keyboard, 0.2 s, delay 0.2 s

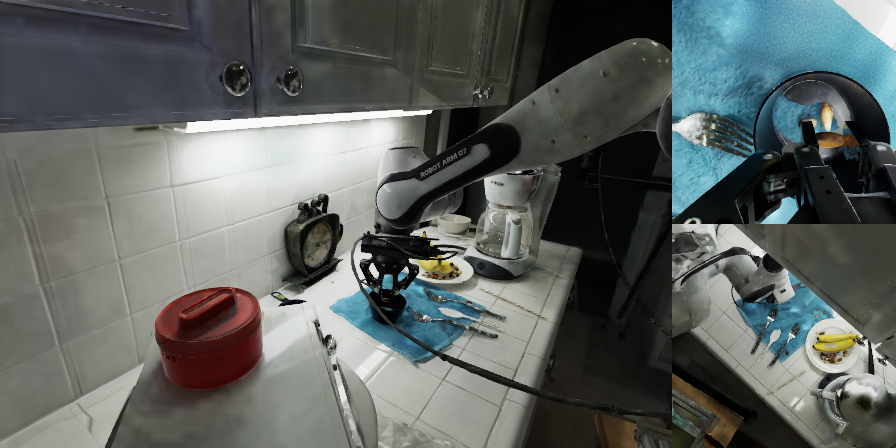R 125 450 741, -3 100 -2, -99 -2 17, 20. Camera 506, 1 34 94, 100 -2 0

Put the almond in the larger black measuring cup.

> f6 x20
